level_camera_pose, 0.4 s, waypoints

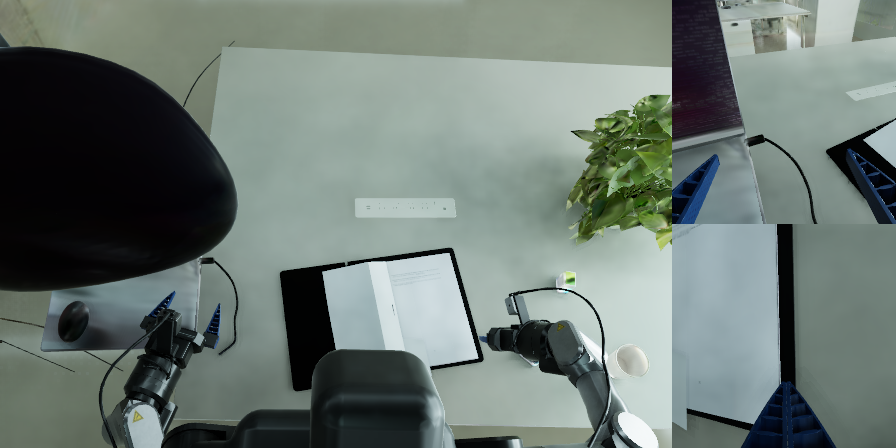R 404 1331 328, -44 85 28, 90 42 15, 0. L -290 1109 349, 25 25 94, 97 2 -26, 101. Camera 1364, 2 90 44, 100 -2 0
R601833332456585528590542515000 L428777337525525594597502474101

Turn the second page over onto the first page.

R600835331456585527590542514000
